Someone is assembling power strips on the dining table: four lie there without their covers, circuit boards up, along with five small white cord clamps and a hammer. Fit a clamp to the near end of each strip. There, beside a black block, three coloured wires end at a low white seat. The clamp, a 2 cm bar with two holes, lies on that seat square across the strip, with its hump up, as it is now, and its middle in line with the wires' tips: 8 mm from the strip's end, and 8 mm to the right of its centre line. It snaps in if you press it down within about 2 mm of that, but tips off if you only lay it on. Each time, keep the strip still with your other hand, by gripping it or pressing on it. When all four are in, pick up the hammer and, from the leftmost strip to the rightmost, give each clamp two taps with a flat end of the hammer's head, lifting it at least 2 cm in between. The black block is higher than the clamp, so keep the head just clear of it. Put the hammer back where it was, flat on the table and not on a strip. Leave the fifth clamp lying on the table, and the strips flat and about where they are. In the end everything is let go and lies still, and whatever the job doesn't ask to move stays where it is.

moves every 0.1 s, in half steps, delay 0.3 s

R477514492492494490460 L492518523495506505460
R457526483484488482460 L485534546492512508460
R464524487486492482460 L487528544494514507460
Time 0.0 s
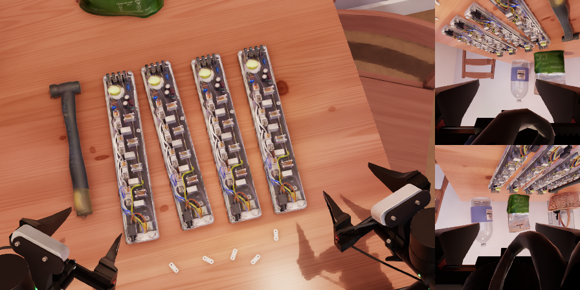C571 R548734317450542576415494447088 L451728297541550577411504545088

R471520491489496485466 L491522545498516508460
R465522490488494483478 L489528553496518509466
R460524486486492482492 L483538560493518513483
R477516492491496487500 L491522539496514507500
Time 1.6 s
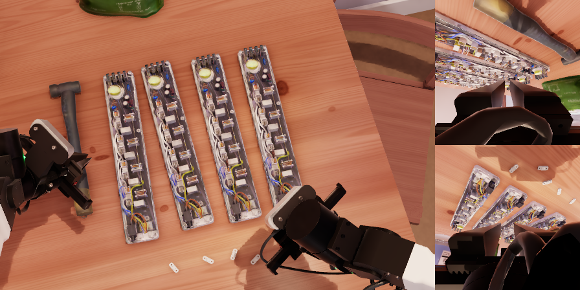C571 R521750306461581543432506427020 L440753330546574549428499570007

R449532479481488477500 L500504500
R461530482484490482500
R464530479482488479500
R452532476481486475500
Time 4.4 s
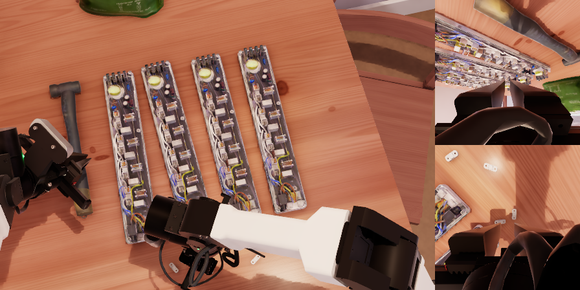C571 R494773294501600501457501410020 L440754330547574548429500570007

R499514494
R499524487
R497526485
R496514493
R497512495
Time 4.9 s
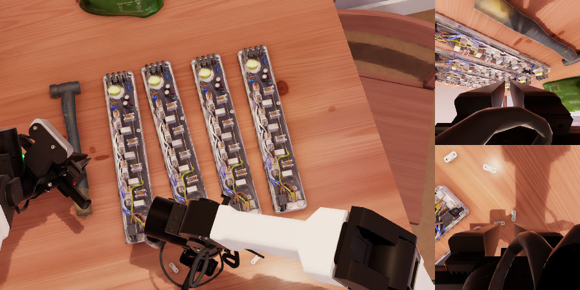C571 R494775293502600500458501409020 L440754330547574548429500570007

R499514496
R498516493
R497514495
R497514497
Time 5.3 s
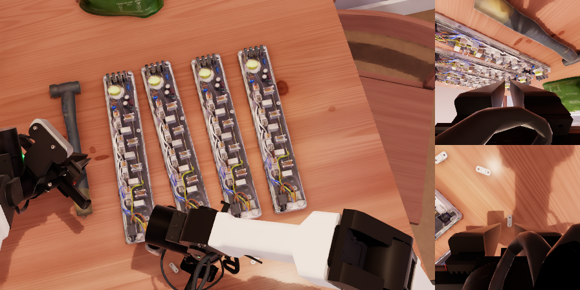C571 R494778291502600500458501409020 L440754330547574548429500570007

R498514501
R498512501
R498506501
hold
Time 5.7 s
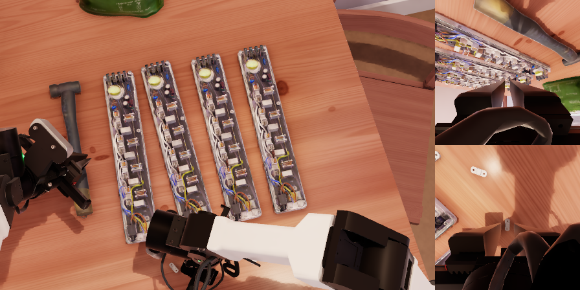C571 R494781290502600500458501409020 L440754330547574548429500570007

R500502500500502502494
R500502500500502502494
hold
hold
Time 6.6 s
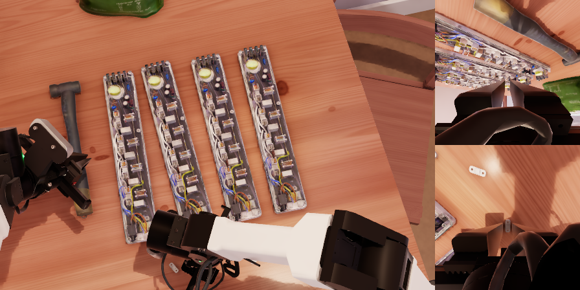C571 R494781291501600501457501410015 L440754330547574548429500570007

R500500498500500500494
R500500500500498500494
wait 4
R500470500500488500494
R500442500500476500494
R511430513502466500494 L528504513
R522438526502462499494 L554508525
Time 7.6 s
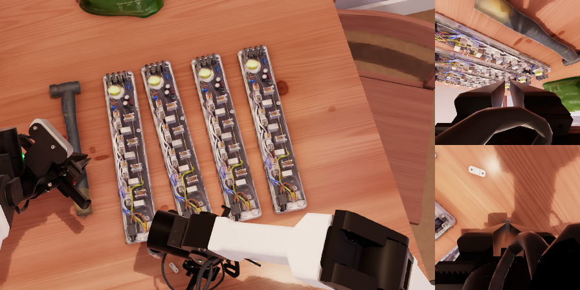C571 R494780290501600500459500409006 L440754330547574548429500570007

R526460527503470497494 L551508527
R532478537502474499494 L546508530
R540488547502472499494 L554510534
R546492555502470499494 L565510536
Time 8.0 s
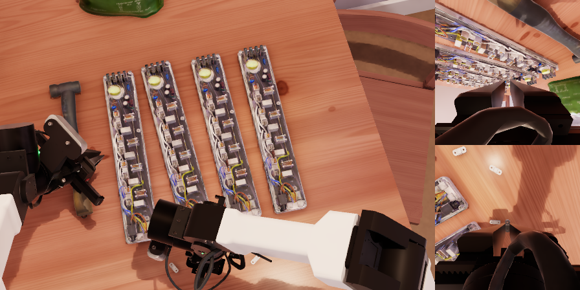C571 R495769293500600499478499402006 L448755333549574546430501572007

R531492534502480499494 L537506525
R530494536502478499494 L535506527
R538494546504474501494 L548510532
R548494557504472501494 L565510536504498501500
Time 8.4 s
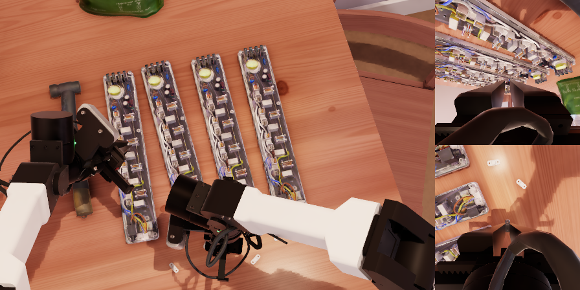C571 R502768300500600499493499400006 L459757338549574546430501572007

R528494538504480501494 L537506525
R518510527504478501494 L537506527
R517526525502474500494 L550508533
R522532530502470500494 L567512537
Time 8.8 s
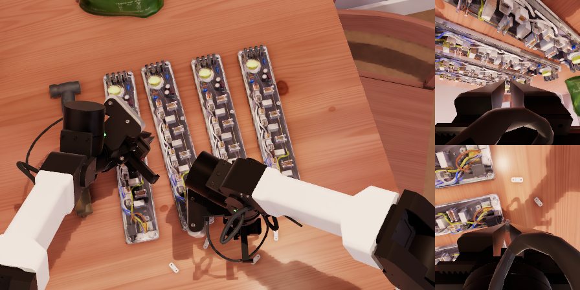C571 R509768308500600499507499400006 L469758343549574547431501572007

R511520521504480501494 L537508525
R503504511504490501494 L535508525
R500496508 L548508532
R502496507 L568512535
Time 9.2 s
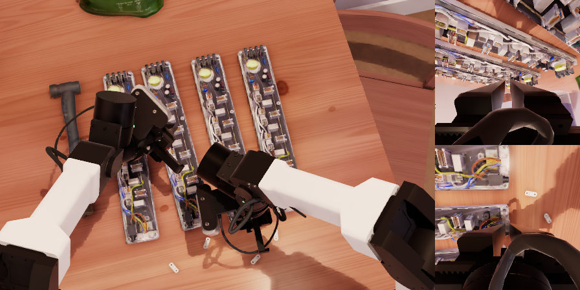C571 R512774311500600499522499403006 L479760348549574547431501572007

R502496507 L540510522
R502496507 L536516523
R501496504 L542520531
R501498502 L551522529
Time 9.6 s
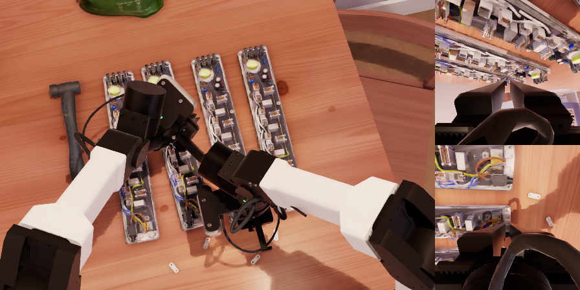C571 R511774311500600499524499403006 L489762353549573547431500572007

L536518519
L517524516
L505532512
L504532509
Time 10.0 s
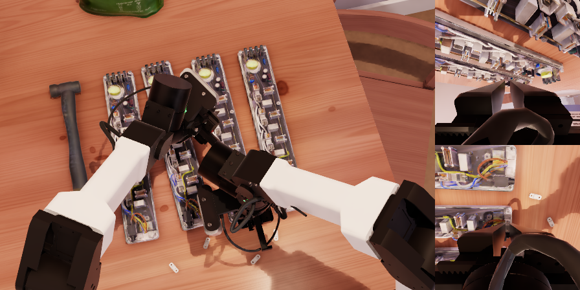C571 R511773311500600500524500403006 L498764357549573547430500572007

L503524511
L504520509
L502514509
L499512506
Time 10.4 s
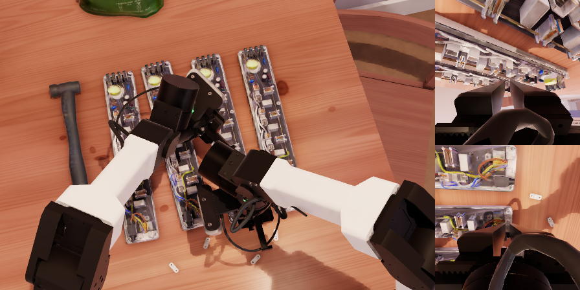C571 R512773312500600500524500403006 L499770359548574547430500571007

L494514501
L492518498
L491522494
L493522494
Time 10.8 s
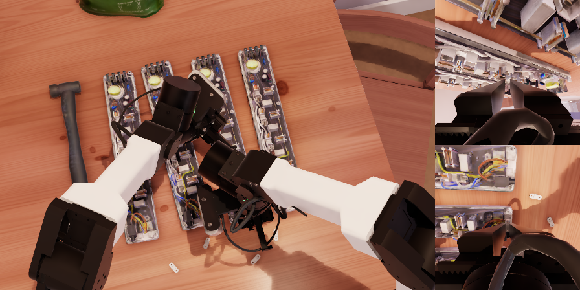C571 R512773312500600500524500403006 L499771359549573548430500571007

L491522496
L491522494
L491522494
L491522494495498503500
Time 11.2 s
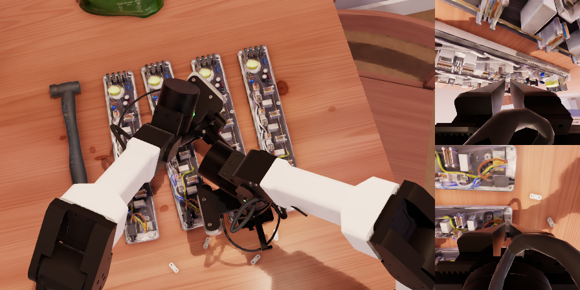C571 R512773312500600500524500403006 L499771359549572549430499571007

L491522494495498503500
L491520494495498505500
L493518496497498505500
L493516496497498503500
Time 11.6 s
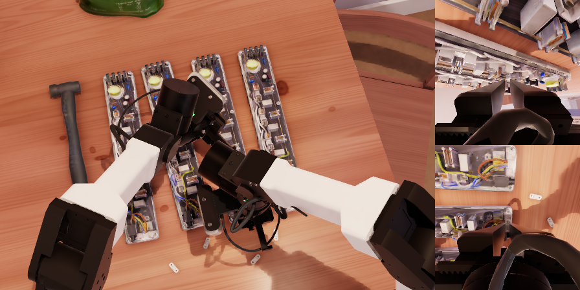C571 R512773312500600500524500403006 L499771359550571549430499571007

R502500500 L493516496
R503502503 L493516496497496503500
R501506502 L493516494497498505500
R500512500 L493516494495498505500
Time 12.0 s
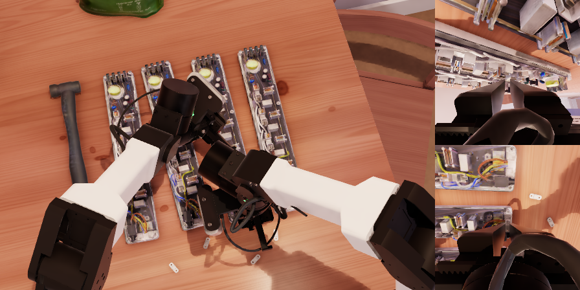C571 R512773312500600500524500403006 L499771360550571550430499571007

R498516501 L493516494495498505500
R498518501 L493516494495498505500
R498516500 L493516494497498505500
R500510500 L493516494497498505500
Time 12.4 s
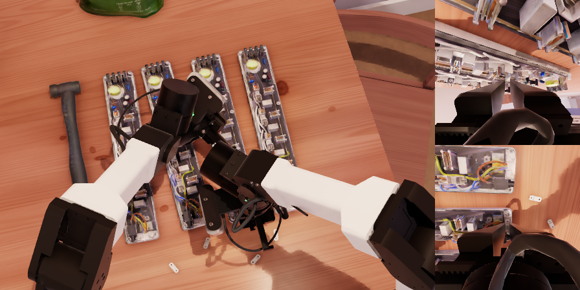C571 R512774312500600500523500403006 L499771360550571550430499571007

R500506500 L493516494497496505500
R500506500 L493516494497496505500
R500506500 L493516496497498505500
R500506500 L493516494495498503500
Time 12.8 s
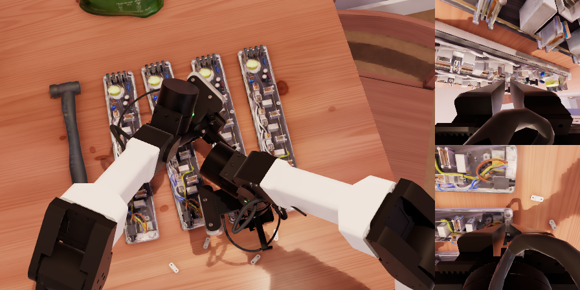C571 R512775312500600500523500403006 L499771360550571550430499571007

R500506500 L493516494495498503500
R500506500 L493514494495498503500
R500506500 L493516494495498503500
R500502500500500498514 L493516494495498503500
R500500500500500498507 L493514494495498503500
L495504497495498503500
L498494500495498503500
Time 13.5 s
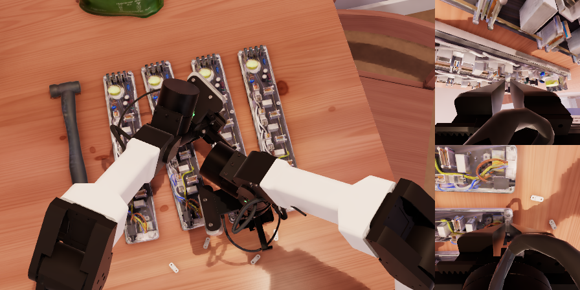C571 R512775312500600500524500403008 L499771360550571550430499571007

R500476502502508511500 L497470495490492508500
R497452503501516521500 L498448493483488510500
R499446520501522531495 L496444466478486513512
R504456534498522534495 L497446446479484511512
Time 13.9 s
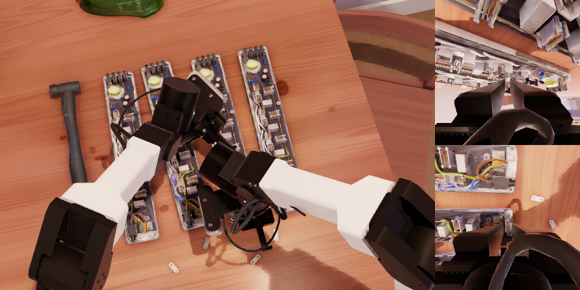C571 R512775312500600501523501403013 L498771359546575547429500570007

R504474528498514524500 L502462457486488507507
R499480529499512520500 L500476457490488506500
R502484535501512523500 L497484446490488506500
R507480547502514525500 L499484436488486507500
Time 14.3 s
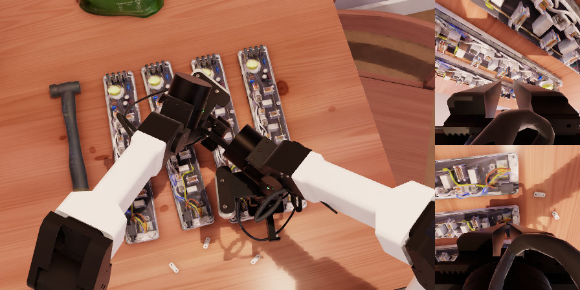C571 R514767317483599503509504400006 L497765350534586538423503563018

R505478547502512527500 L501484436486486505500
R503478546502512527500 L497486436486486507500
R504478544502512527500 L497486436488486507500
R503478546502514527500 L499486436488486507500
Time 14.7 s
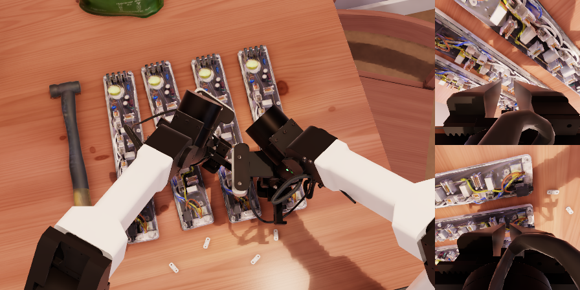C571 R517765325471596505498505400006 L495766337524592530418503557019

R505478547502514527500 L500488434486486505500
R505478547502514527500 L499488436486484505500
R505476548501514529500 L497494436486484507500
R503474548504512528500 L498498440488484507500
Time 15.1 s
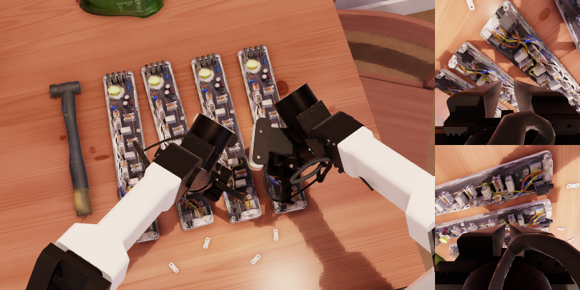C571 R519762334458590510487505401006 L493767322514597519413503549019

R504478542502512525500 L501498447488486505500
R500484527502508519500 L505492470495490503500
R499486522500506516500 L506500485498492501500
R499484522501506515500 L506508491498492501500
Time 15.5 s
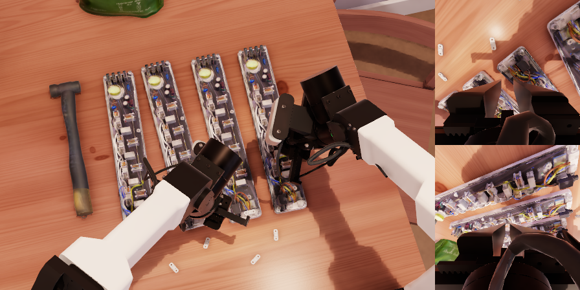C571 R521760343447583515477504403006 L491770308505600508409501541019

R500484525501506515500 L506512491496492501500
R497484522503504513500 L507508496498494500500
R496486517503504513500 L507504496499496498500
R497486514502504511500 L509502498500496498500
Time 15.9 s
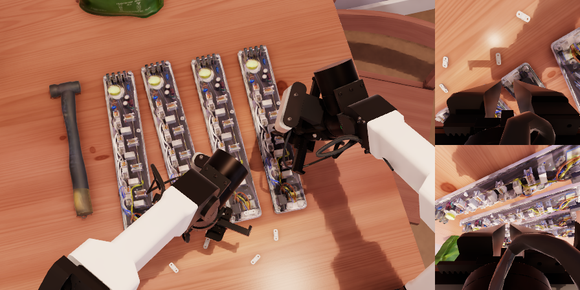C571 R523759347442580518472501404006 L490773305501600503407499537019

R497488512500502510500 L511502498501496496500
R497488512500502510500 L509506496499496498500
R497486514502502511500 L510510494497496497500
R495486511502502509500 L508510492
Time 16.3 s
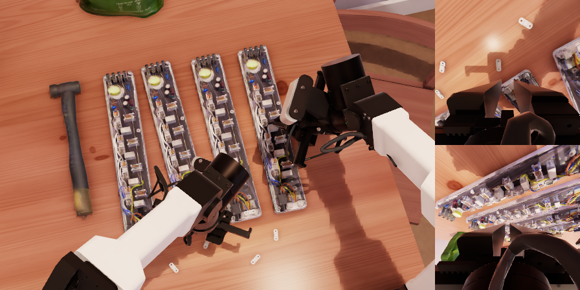C571 R523758349439577520470500405006 L490774303499600502406498534019

R494488507502500507500 L510508494
R495490505 L510506494
R495490503 L510506494
R495490503 L510506494
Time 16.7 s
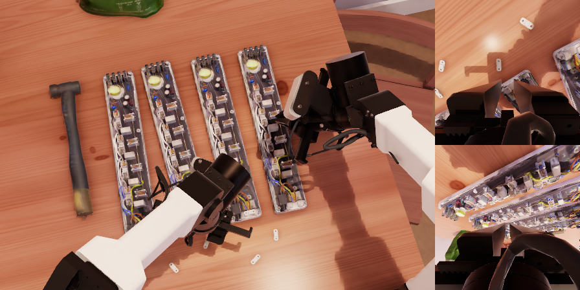C571 R523757351437575521468500405006 L490774303499600502406498533019

R495490503 L510506494
R497492503 L510506494
R498494501 L510506494
R498496500 L510506494
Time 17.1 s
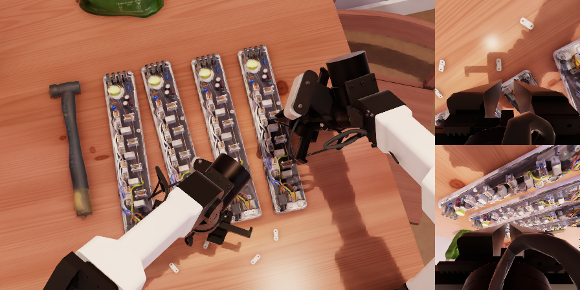C571 R523757351436574521469499405006 L490774303498600502406498533019

L510506494
L510506494
L510506494
L510506494
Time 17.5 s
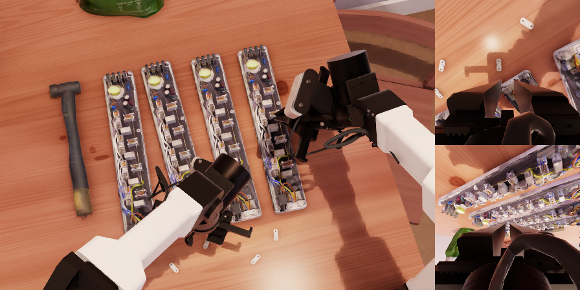C571 R523756351436574521469500405006 L490774303498600502406498533019

L510512484
L512516474
L515516473
L516518467491500496500
L517518463489500495500
L517518463487502493500
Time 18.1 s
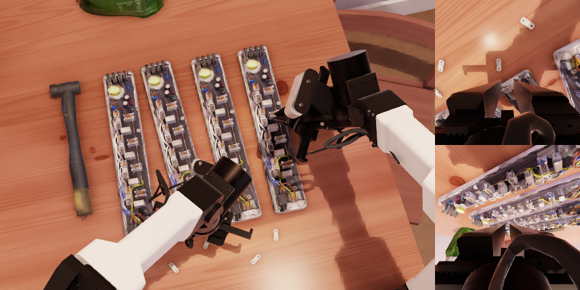C571 R523756351436574521469500405006 L490774303498600506405496532019

L517524463485502492500
L513520479491500494500
L515508497500500492500
L513508497499500494500
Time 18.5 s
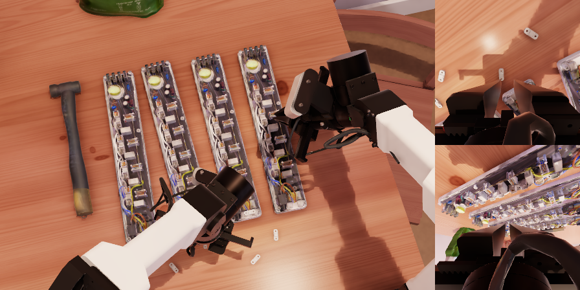C571 R523756351436574521469500405006 L490779298496600500406496533019

L511504497
L513500499499500494494
L513500499499500494494
L510500500
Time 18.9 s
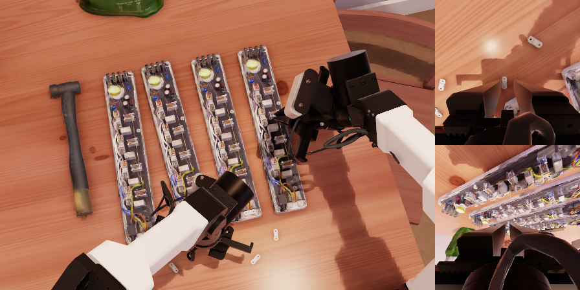C571 R523756351436574521469500405006 L490780297497600500406497533019

L508500500
L510500500
L510500502
L508500502501500496485
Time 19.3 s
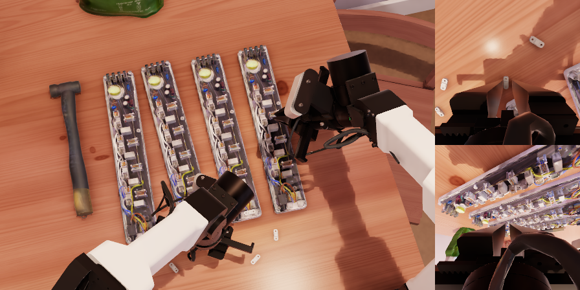C571 R523756351436574521469500405006 L491780297498600500405498533014

L508500502501500496485
L510500500501500496495
L510500500501500496495
L510500500501500496495
L510500500
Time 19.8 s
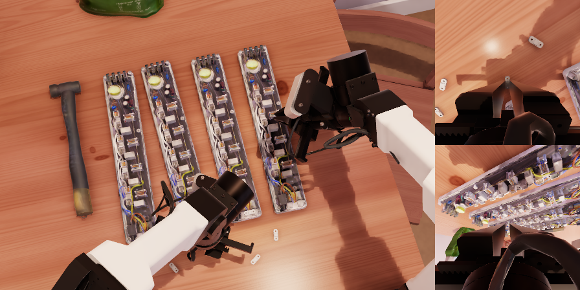C571 R523756351436574521469500405006 L490780297497600500405497533006

L510500500
L510500500
L510500500
L512500501
L510500500
L510500500
L510500500
L510492500499500494515
L510484500499500494515
L513478499499500494510
L514470503501502494500
L515472508504502493500
L513480507506500493500
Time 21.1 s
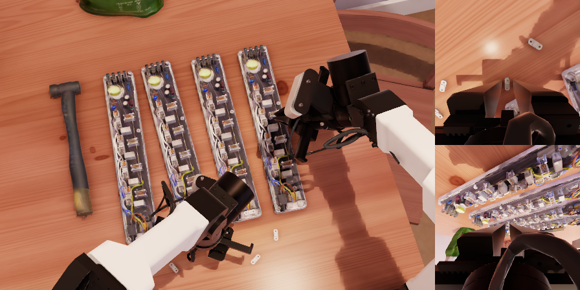C571 R523756351436574521469500405006 L490780296496600498405497532019

L513486507504500493500
L513486507504500493500
L515486508504500493500
L515486508506500493500
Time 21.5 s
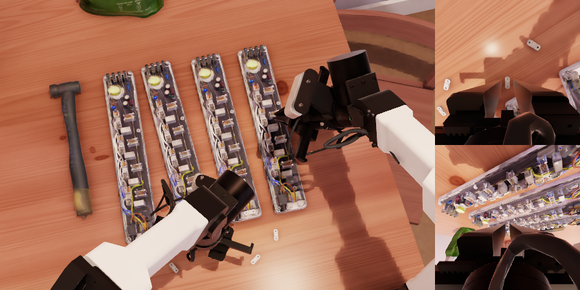C571 R523756351436574521469500405006 L490778296496600498406497533019

L511490507503500495500
L507496506
L503498503
hold
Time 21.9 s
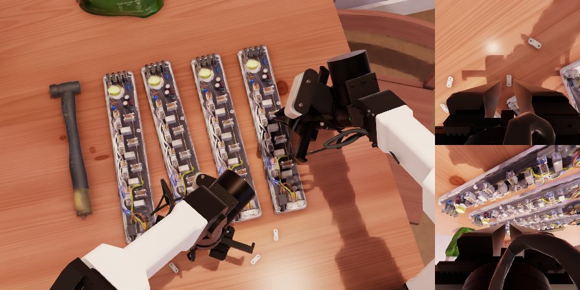C571 R523756351436574521469500405006 L491776297498600499406499533019

hold
L497506503502502500500
L495512505
L493514504500504500500
L493512504
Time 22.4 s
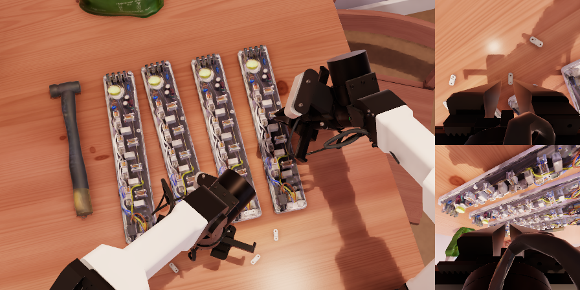C571 R523756351436574521469500405006 L491776297499600499406499533019

L495512503
L498514501
L498512501
L498508501
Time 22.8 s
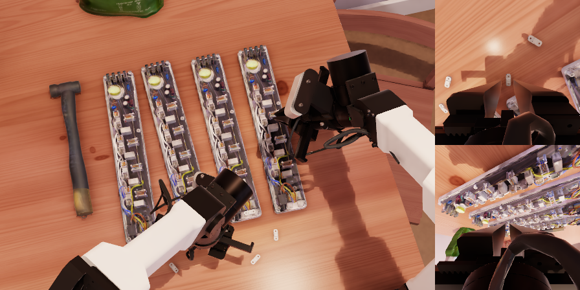C571 R523756351436574521469500405006 L491778297499600499406499534019

L498504501
L498502500500500500494
L498502500500500500494
hold
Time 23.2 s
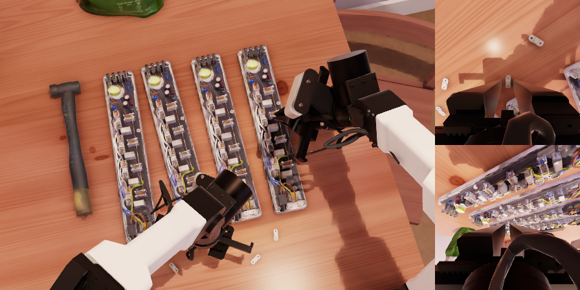C571 R523756351436574521469500405006 L491780298499600499406499534019

hold
hold
hold
L498500500500500500486
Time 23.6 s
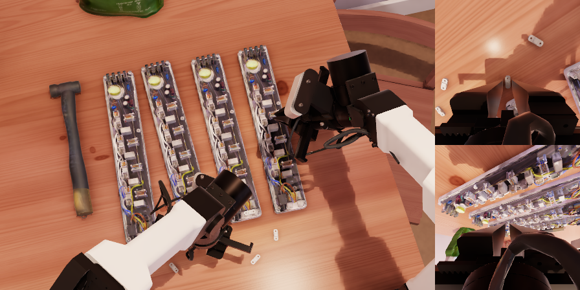C571 R523756351436574521469500405006 L490780298499600499406499534014

L498500500500500500486
L500500498500500500495
L500500498500500500494
L500500498500500500495
hold
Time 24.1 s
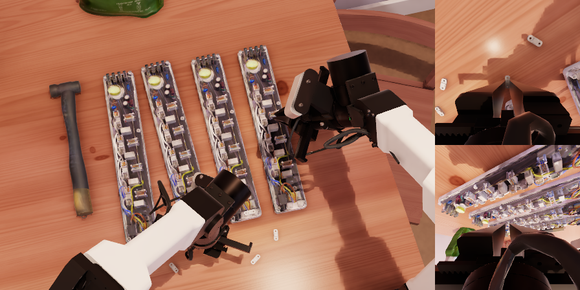C571 R523756351436574521469500405006 L490780298499600500406499534006

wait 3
L500484500500516500494
L500468500500532500495
R470506505 L501456502502542500495
R442510509 L500456500502544500495
R453508509 L498472500500530502495
R454508511 L498478501500526502495
R443512515 L499476504500528500495
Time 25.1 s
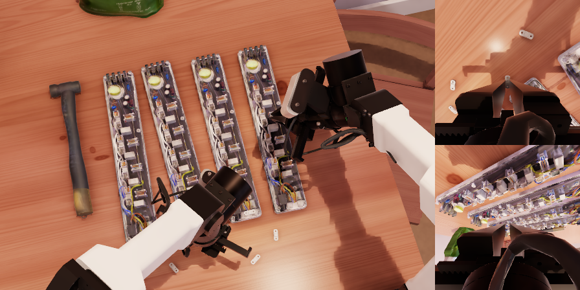C571 R517757351435574520470499405006 L491774298500600501416500554006

R431514512 L499474506502530500494
R431512514 L497478512502530500494
R432512516 L496482517500530500495
R433512514 L495484519500530500494
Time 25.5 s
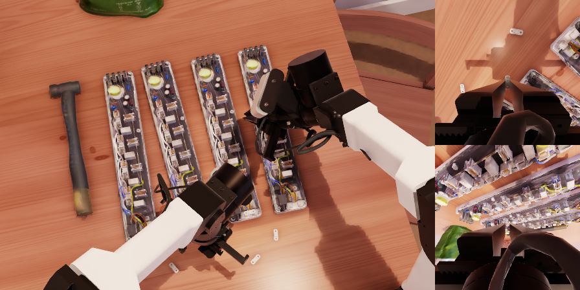C571 R506759352435574519470499405006 L491770298500600501426500567006

R433514514 L495492521500530502494
R431514514 L494496523500532502495
R433514514 L494498525500530500494
R437522515502506500500 L494502523502532500494
